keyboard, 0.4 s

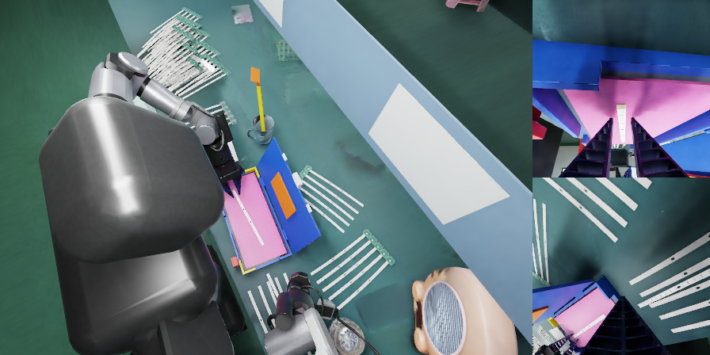R 85 877 50, 14 91 40, -31 42 -85, 0. L -117 938 368, 26 85 -46, 88 0 48, 24. Camera 969, 0 91 42, 100 0 0

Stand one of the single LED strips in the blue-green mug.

L> d1 s1 x4
